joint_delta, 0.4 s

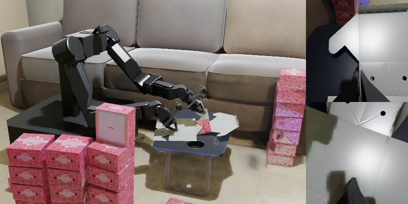R joints -25 3 18 -77 -12 20 62, 526 -45 261, 50 35 -79, 61 -79 3, 0. L joints 45 0 -43 59 22 50 -51, 639 93 325, 70 20 -68, 25 -97 -2, 3. Camera 992 -1665 1029, -32 88 -34, 94 34 0

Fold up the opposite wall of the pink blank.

L450476451640442582390497
